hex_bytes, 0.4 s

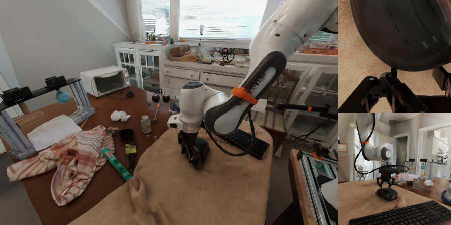R 80 507 430, 0 100 -2, 47 -2 -88, 56. Camera 544, 0 53 85, 100 0 0

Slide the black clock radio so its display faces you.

8028028028077FA7F55C4
